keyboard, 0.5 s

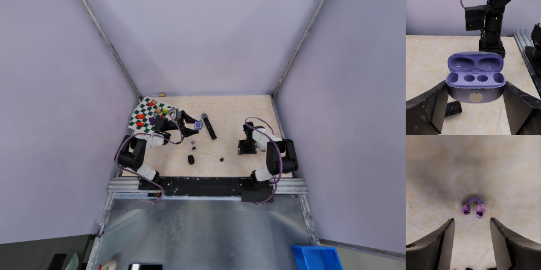R 219 939 405, 0 100 -2, -6 -2 -100, 44. L -65 722 465, 99 -13 1, 1 -2 -100, 65. Camera 974, -3 87 49, 100 4 0

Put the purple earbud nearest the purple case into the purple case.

R> f6 x1 L> x41
